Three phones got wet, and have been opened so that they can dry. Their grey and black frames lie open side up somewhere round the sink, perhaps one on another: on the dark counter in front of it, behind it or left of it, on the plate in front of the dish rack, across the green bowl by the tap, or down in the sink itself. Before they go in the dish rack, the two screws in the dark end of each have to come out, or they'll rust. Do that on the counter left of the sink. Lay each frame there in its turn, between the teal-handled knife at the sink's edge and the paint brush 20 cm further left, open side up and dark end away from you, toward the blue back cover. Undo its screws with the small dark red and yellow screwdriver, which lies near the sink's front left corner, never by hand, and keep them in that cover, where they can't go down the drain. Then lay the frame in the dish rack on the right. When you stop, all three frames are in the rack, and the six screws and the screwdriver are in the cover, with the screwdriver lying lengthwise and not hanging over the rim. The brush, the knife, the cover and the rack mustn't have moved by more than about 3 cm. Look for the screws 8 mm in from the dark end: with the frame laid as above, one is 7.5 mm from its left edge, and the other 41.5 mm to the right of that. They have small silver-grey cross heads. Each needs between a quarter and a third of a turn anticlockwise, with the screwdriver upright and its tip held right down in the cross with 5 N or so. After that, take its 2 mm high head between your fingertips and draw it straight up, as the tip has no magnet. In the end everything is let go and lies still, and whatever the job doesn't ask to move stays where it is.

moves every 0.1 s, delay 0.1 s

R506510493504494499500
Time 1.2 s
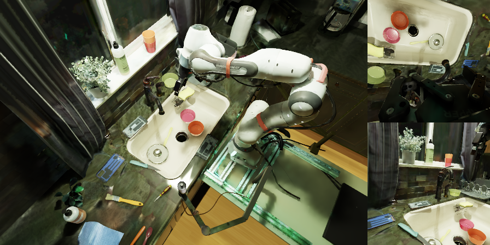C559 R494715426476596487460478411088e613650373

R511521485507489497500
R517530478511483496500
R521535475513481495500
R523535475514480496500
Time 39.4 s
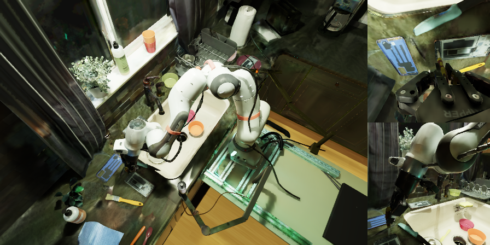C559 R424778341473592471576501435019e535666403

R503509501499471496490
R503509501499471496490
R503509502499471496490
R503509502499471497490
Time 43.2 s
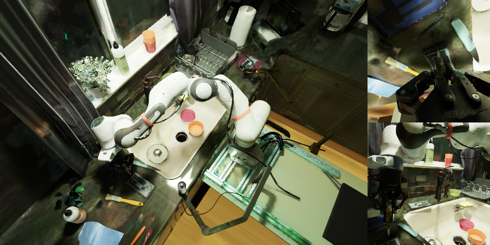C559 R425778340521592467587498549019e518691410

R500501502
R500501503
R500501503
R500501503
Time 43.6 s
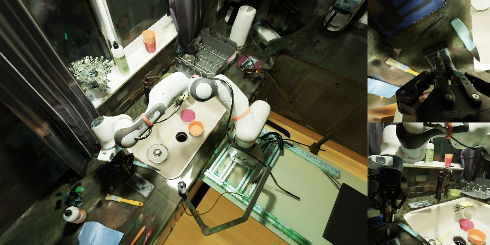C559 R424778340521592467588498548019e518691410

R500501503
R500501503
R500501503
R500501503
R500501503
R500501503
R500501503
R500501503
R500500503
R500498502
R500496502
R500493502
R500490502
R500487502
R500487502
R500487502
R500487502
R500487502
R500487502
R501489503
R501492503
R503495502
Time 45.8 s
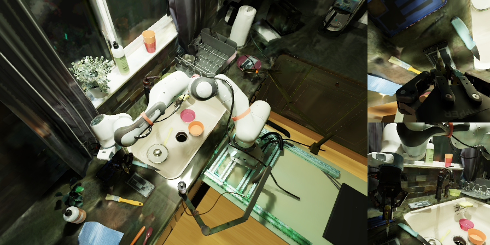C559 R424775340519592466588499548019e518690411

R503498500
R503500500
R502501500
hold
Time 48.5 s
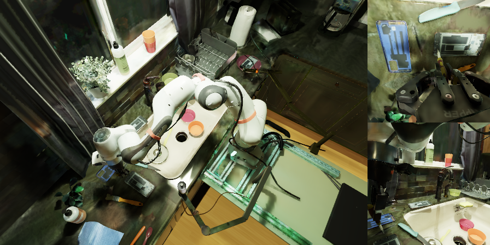C559 R417772334498599487579494439019e523676393

R494504494507528506490e507490478
R496504494507528506490
R497503493506528506490
R498503493505528507490
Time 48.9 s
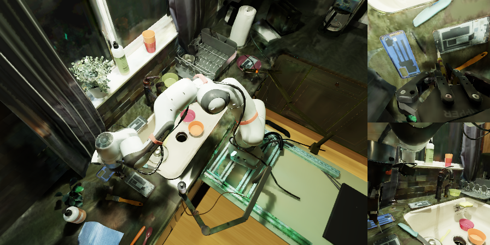C559 R416772333491599494559500419019e525674388

R498504494504528508490
R499505494504528508490
R500506494504527508490
R501506494504527508490
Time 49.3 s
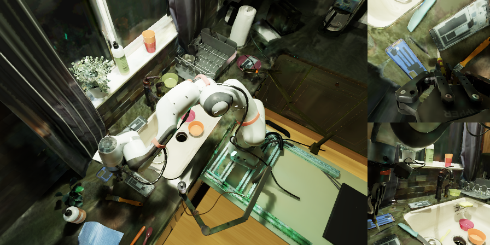C559 R414772334485599500534505406019e527671384

R501506493503527509490
R503507493503527509490
R504507493502526510490
R505508493502526510490
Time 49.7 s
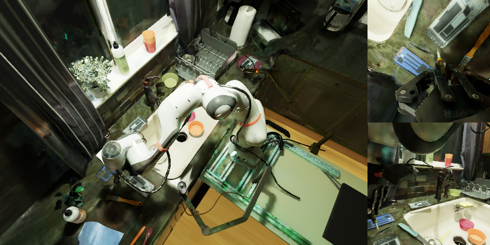C559 R414772334479598506505507400019e529669381

R506508493501526510490
R507509493500525511490
R508510492500525511490
R509510492500525511490
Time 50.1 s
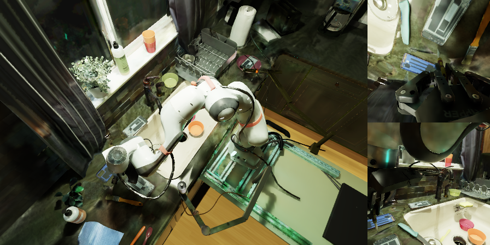C559 R414772335473595512477506403019e531668378

R510511491499525512490
R510510490499521511490
R510510490499517510490
R509510489500511507490
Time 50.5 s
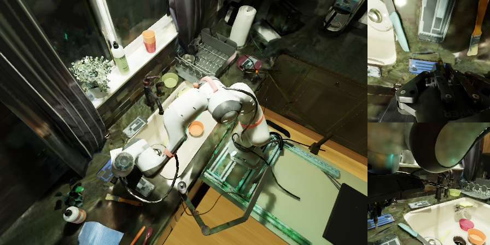C559 R415773336467593518454501411019e533666375

R508509489500507506490
R506509488501503504490
R506509488501501503490
R505509487
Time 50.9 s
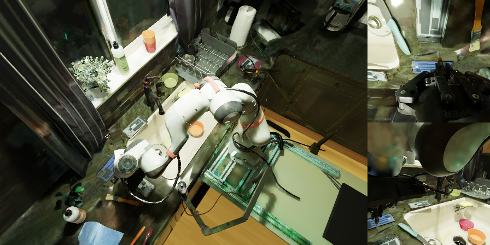C559 R416773336466592520447498415019e534665374

R505510487
R505509488
R503507491
R500505496
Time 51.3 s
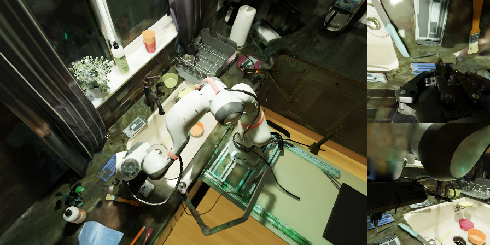C559 R417774333464591520448499415019e535665373

R497503499
R496502501
R496502500
R497501500
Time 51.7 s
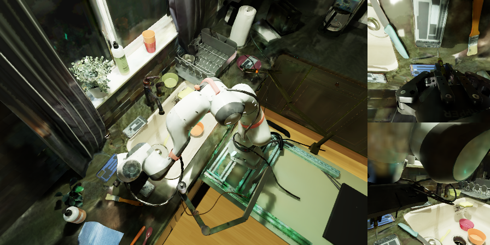C559 R418775333464591521448499415019e535665373

R497501499
R497500499
R497500499
R497499499
R497499499
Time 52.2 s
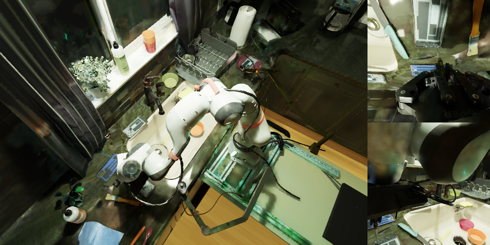C559 R417775333464591520448498415019e534666373

hold
hold
hold
hold
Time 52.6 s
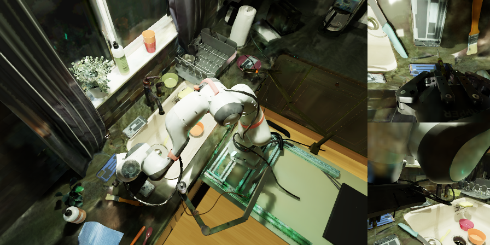C559 R416775333464591520448498415019e534666373

hold
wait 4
R503501499
R505502497
R505503498
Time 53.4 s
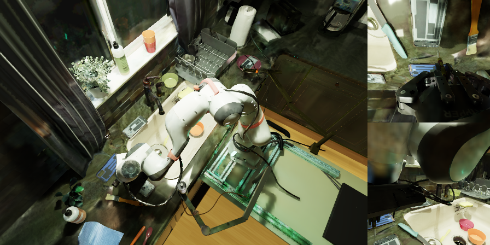C559 R417775332464591520448498415019e534666373

R505504499
R504505501
R504505501
R503504501
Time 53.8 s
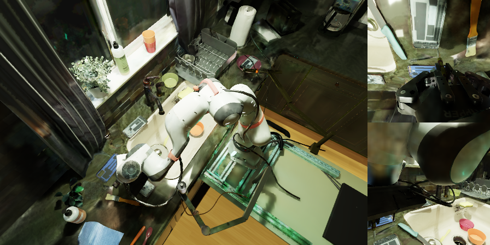C559 R417776332464591520448498414019e533666373

R503503501
R503501501
R503501501
R503500501
R503501501
R503501500
R503501500
R502500500
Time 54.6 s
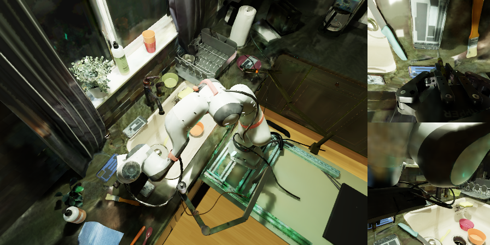C559 R417777332464591520448499414019e533667373

hold
hold
hold
R501498501
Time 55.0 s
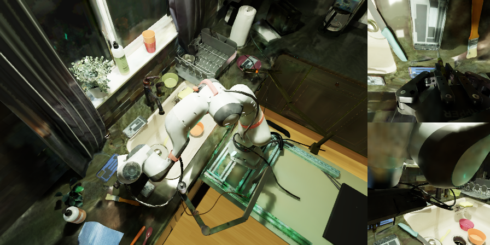C559 R418777332464591520448499415019e533667373

R501499501
hold
R501500501
R501501500
R501502500
R501502500
R501503500
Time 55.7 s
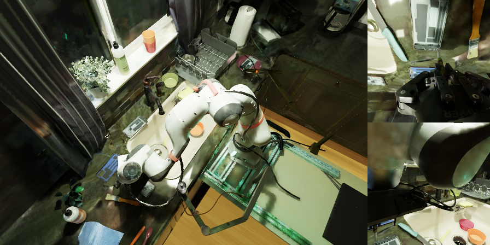C559 R418778332464591521448499415019e533666373

R501503500
R501503500
R502503500
R502503500
R502503500
R501503500
R501503500
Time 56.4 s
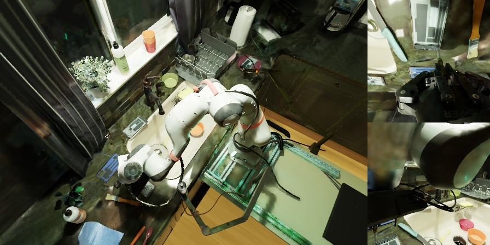C559 R418778332464591520448498415019e534666373

R501503500
R501503500
R501503500
R501503500
R501503500
R501503500
R501503500
R504504501500499499490
R506506501500499498490
R509508502501496497490
R511509502501494496490
R511509502501490496490
R510509503500486496490
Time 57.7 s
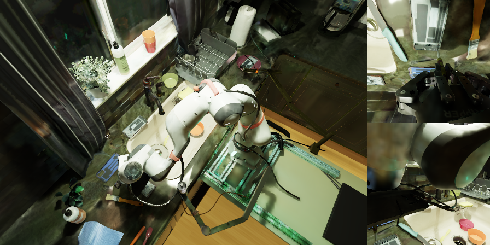C559 R418778332463591520451499413019e534666373

R509509503500482497490
R508509503500479497490
R508509502500476497490
R507509502500474497490
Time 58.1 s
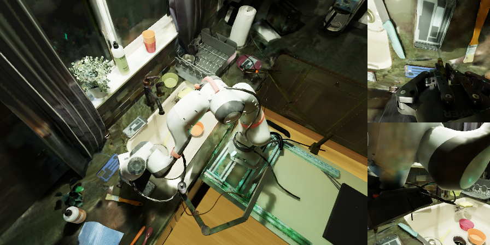C559 R419778332460591512467498406019e535665376

R507509502500473497490
R507509502500473497490
R506509501500474497490
R506509501500474497490
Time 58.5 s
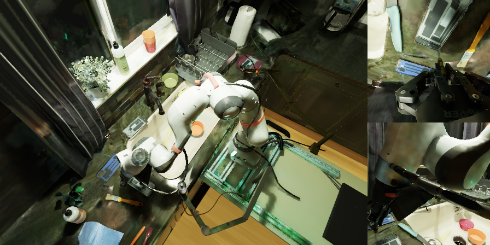C559 R419778332458591502493499400019e535664380

R505509501500474496490
R504509500500473496490
R503509500499473496490
R501509499499473497490
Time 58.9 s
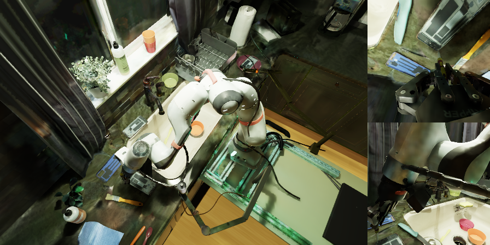C559 R420778332459591492518500402019e535664386

R500509499499474497490
R500509499498474498490
R499509499498473498490
R499509499498473498490
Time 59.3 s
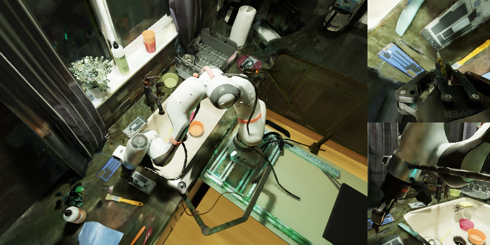C559 R420778332462591483542501409019e533665393

R498509499498473497490
R497509499498473497490
R497509500498473496490
R496509500498473496490
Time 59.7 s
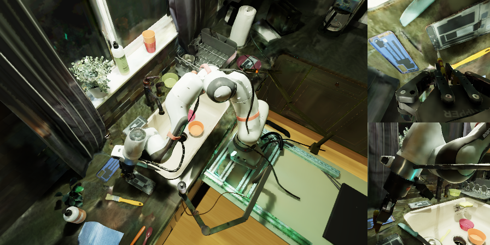C559 R421778332467591474564502423019e531668401

R495509500498473496490
R495509500498473496490e483529527
R495509501498473496490e483530525
R495509501497473495490
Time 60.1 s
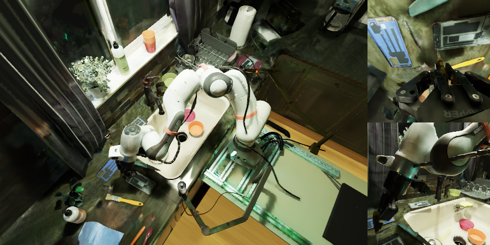C559 R420778332474591468581502441019e529673407

R495509502497472495490
R495509502497472495490
R495509503497473496490
R495509503496473496490
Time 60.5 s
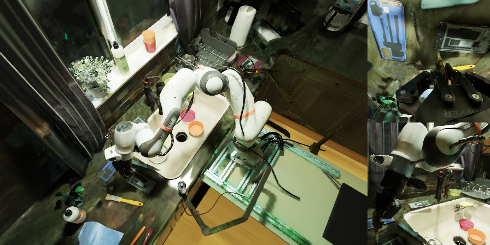C559 R420778332485592464593502464019e526679412

R495509503496473496490
R495509504496473496490
R494509504496473496490
R494509505496473497490
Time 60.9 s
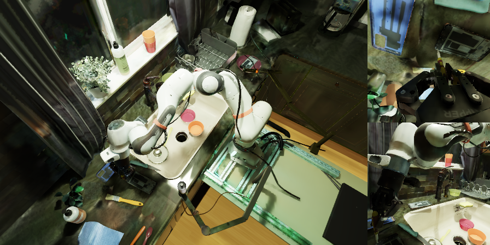C559 R421778331495592462599500489019e523684414

R493509505497473497490
R493509505497473497490
R492509505497473497490
R492509505497473497490
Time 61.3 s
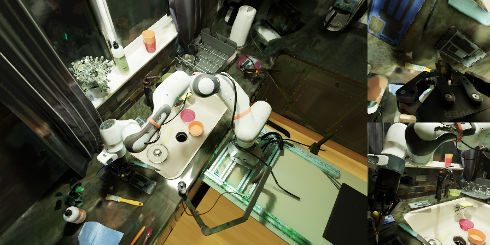C559 R421778331506592462599499515019e519690413

R491509506497473498490
R490509506497473498490
R490509507497473498490e480530474
R489509508498473498490
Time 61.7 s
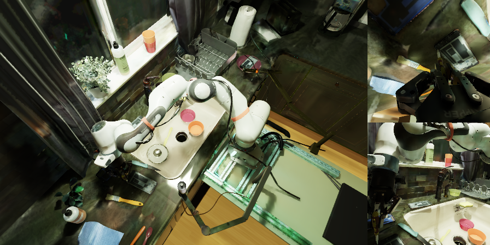C559 R422778331518592464592498540019e515695408

R488509508498478499490
R488509509498482499490
R488509509498488499490
R488509511498493500490
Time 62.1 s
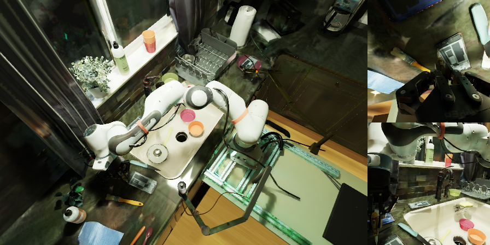C559 R422778330525591469582497557019e512699402

R488509512498496500490
R488509513
R488509513
R488509513
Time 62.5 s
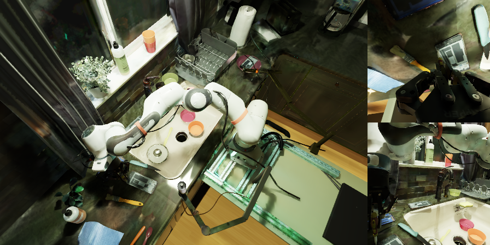C559 R421778330526591469581497559019e511700400

R488509513
R488509513
R488509513
R488509513
R488509513
R489509513
R489509513
R490507511499500500490
R492506509499501500490
R494504507499503500490
R495503506499505501490
R496502505499506501490
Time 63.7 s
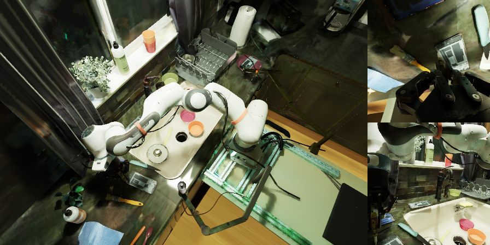C559 R421778329526591469581497558019e511700400

R497501505499506501490
R497501507499504501490
R497501509499503501490
R496501510
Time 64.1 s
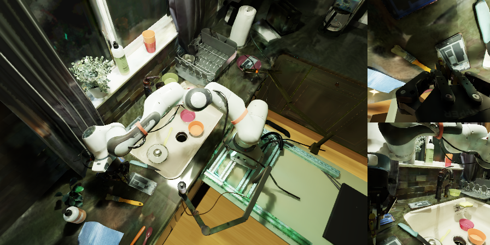C559 R421778328525591468583497556019e512700401

R496501510
R496501511
R496501511
R496501511
R496501511
R496501511
R496501511
R496501511
R496501511
R496501511
R496499509
R497497508
R498495507
R498493506
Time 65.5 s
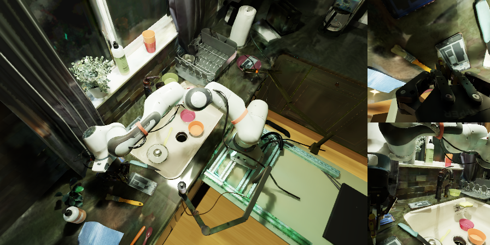C559 R422778328525591468583497555019e512700401

R498490506
R496486507
R495486508
R494486510
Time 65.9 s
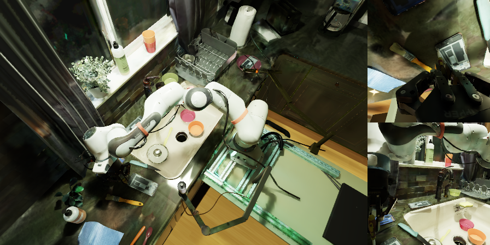C559 R423778327526591468583496556019e512699401

R493486510
R493486510
R493486510
R493486510
R494487510
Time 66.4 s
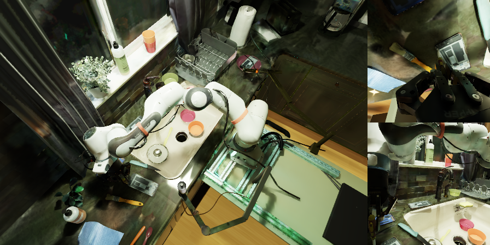C559 R422777327525591468583497555019e512699401

R495489507
R498492503
R500497499
R502500497
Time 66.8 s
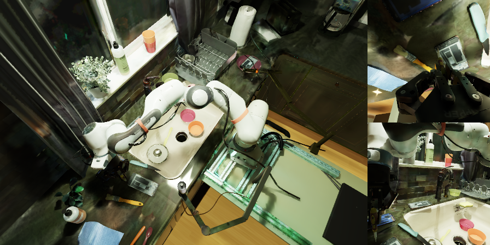C559 R421774330523591467584498554019e513698403

R502502497
R501502498
hold
hold
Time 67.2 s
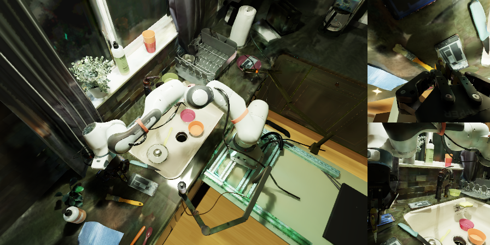C559 R422774329524591467584498554019e513697403

hold
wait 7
R505499499501507495490
R510497498502514491490
R516495498505520487490
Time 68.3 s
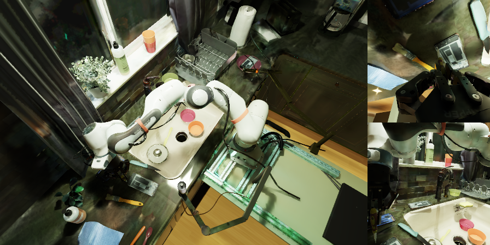C559 R422774328525590465586496551019e513697403

R520493499507522485490
R524492501508522484490
R526492503510522483490
R527493505511522483490
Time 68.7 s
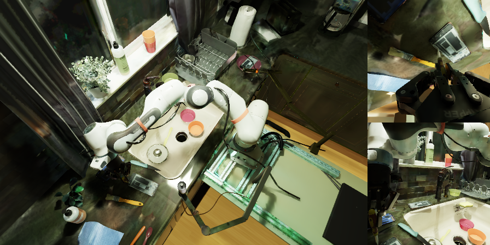C559 R426773326530587462593482531019e513697403

R528494506512522483490
R528497506512522483490
R529499506512522482490
R529501507513522482490
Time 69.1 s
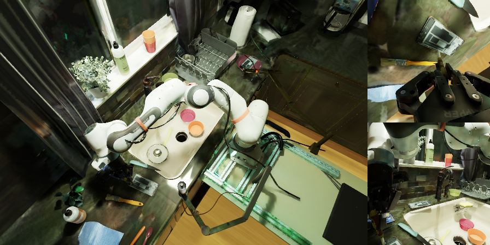C559 R431772325535585461593465509019e514695403

R529503507513522482490
R529504507514521482490
R530504506514521482490
R530505506514521482490e508482499
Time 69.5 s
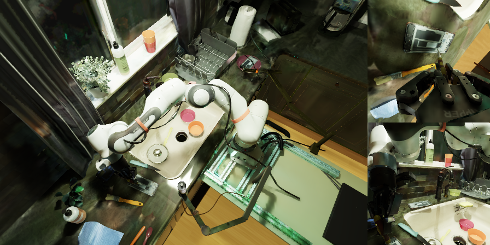C559 R437774324541582460585450486019e514694403

R530505506514520482490
R529505506515520483490
R528505504516520483490
R528505503516519483490
